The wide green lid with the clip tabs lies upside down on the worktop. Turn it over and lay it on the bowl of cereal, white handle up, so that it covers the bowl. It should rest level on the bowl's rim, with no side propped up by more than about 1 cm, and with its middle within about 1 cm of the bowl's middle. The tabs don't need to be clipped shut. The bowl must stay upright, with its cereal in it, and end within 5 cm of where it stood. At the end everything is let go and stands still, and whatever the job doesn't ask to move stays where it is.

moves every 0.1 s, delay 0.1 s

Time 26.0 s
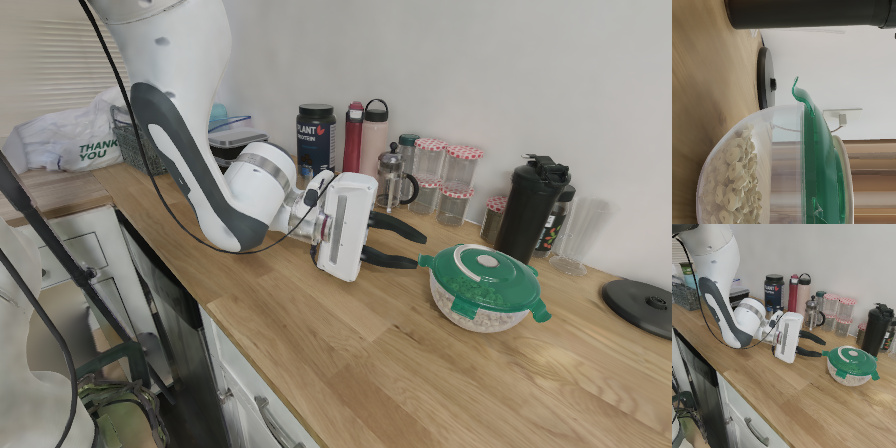C529 R536572361592513463512401494043e438471315

R467466512506498520500
R475457507507498521500
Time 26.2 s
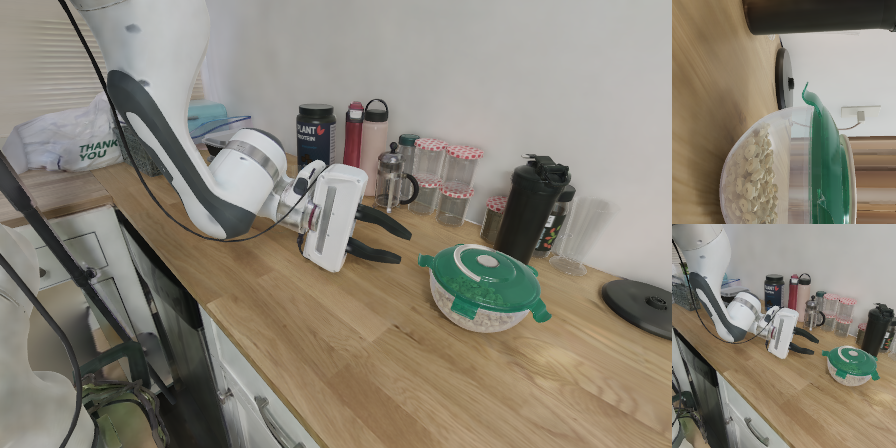C529 R531570363590524463523403491043e431470311

R480454503507498521500
R485459500507497519500
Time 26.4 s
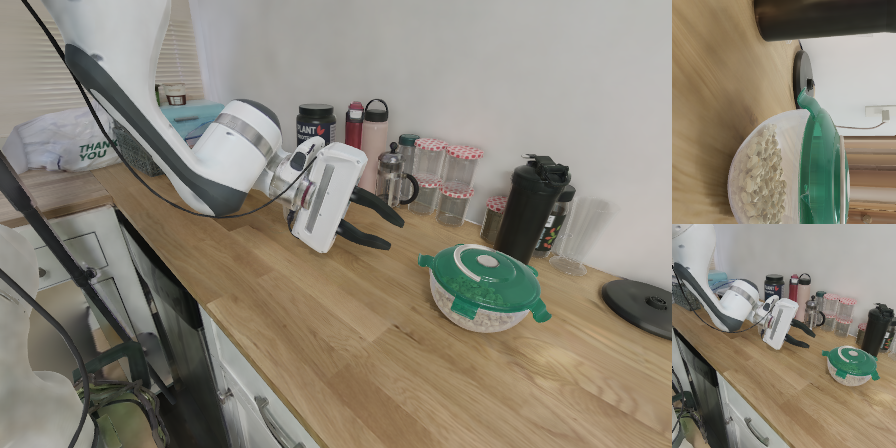C529 R528563365586536464533407487043e422468305

R488466500506497517500
R492480500504497511500
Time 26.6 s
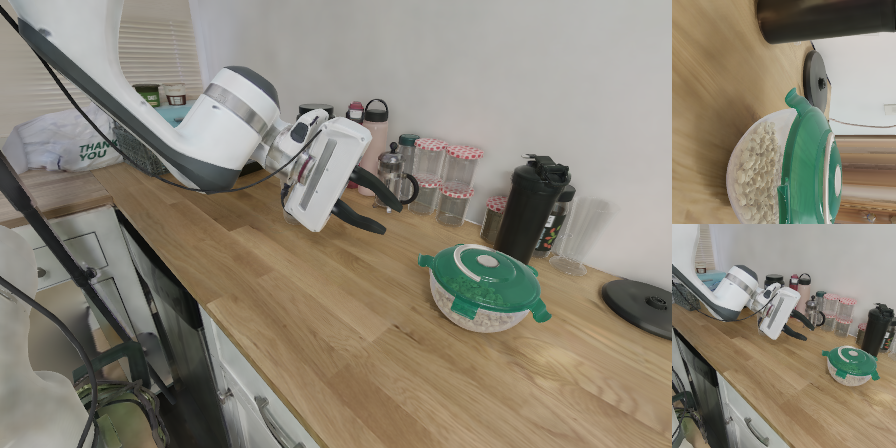C529 R526557365583544466541410483043e415468300

R494491500502498507500
R496500501500498504500
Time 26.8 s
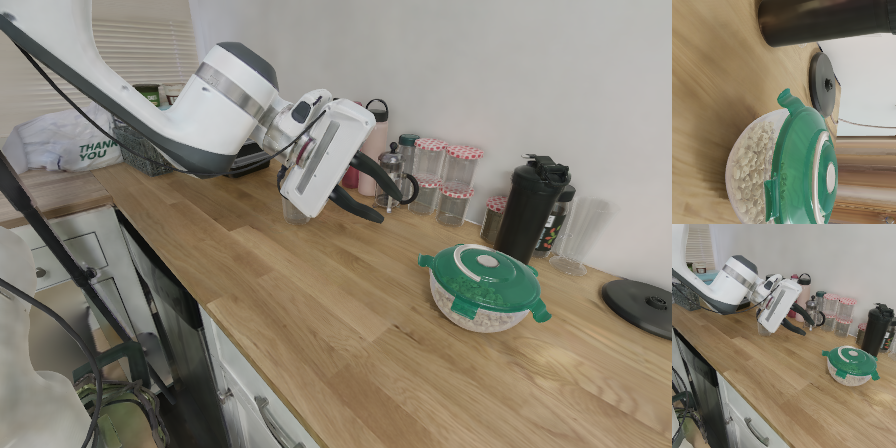C529 R525553364582548468544412481043e412468298

R497504501499498503500
R498504501499498503500
